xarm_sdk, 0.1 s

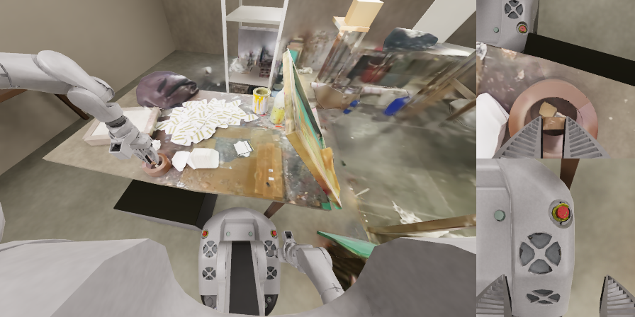R 42 -229 -330, 4 0 -100, -1 -100 0, 119. L 412 430 61, 0 0 -100, -7 100 0, 27. Base. Head 0 55. Camera 52 24 609, 57 -1 -82, -1 -100 1
right.set_servo_cartesian([42.3, -228.9, -330.5, -179.8, -2.0, -0.4])
right.set_gripper_position(842)
left.set_servo_cartesian([411.8, 430.4, 60.6, 180.0, -0.2, -176.1])
left.set_gripper_position(193)
base.move(0.0, 0.0, 0.0)
head.move(0.0, 55.4)

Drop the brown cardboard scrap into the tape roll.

right.set_servo_cartesian([42.1, -229.1, -330.6, -179.9, -1.9, -0.4])
left.set_servo_cartesian([410.7, 430.4, 54.9, 180.0, -0.4, -176.1])
left.set_gripper_position(168)
head.move(0.0, 55.3)
